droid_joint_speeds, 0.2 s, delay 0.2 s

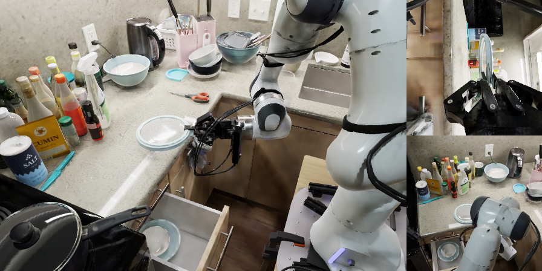R joints -47 33 4 -139 109 96 -79, 519 -154 82, 89 45 -3, 5 -2 100, 17. Camera 167 482 674, 32 -69 -65, -91 -42 0

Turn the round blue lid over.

[0.01, 0.21, -0.01, 0.13, 0.00, -0.02, -0.09, 1.00]
